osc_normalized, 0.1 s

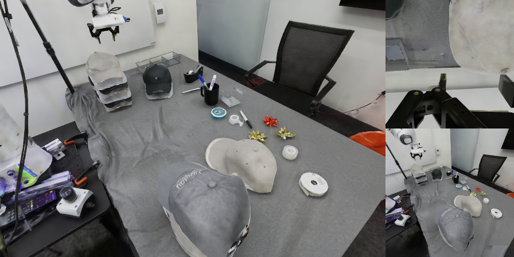R 491 413 317, -1 44 -90, -100 7 4, 70. Camera 265 -715 617, 40 63 -67, 81 -58 -6

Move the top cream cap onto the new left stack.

[-0.081, 0.049, -0.052, 0.001, 0.001, 0.009, -0.56]
